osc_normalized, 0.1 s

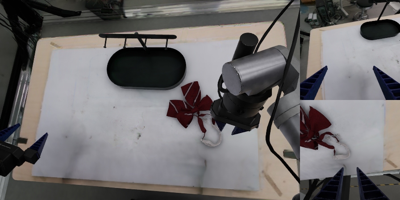R 272 -244 97, -20 15 -97, -29 -95 -9, 31. L 241 322 202, 79 -20 -58, -25 -97 0, 103. Camera 149 -198 859, 26 23 -94, 6 -97 -22

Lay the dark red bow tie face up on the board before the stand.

[0.004, 0.004, -0.010, 0.003, 0.015, -0.014, 0.42, 0.000, 0.000, 0.000, 0.000, 0.000, 0.000, -1.00]
